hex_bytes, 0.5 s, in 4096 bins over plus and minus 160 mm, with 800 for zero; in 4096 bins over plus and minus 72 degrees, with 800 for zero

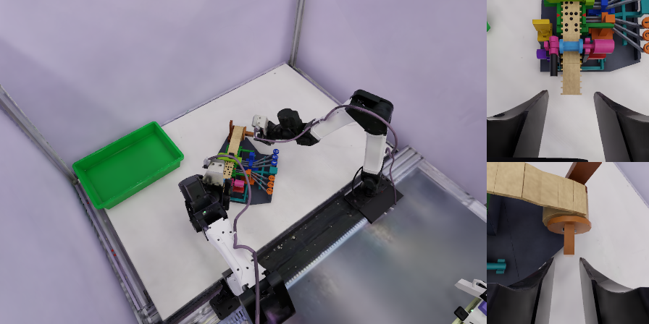R 49 979 788, -84 41 36, 18 -41 90, 30. L -91 881 468, 15 56 81, 98 -1 -18, 59. Camera 1055, 0 83 55, 100 0 0

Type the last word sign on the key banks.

7FC804904800800800ACA800800800800800800517
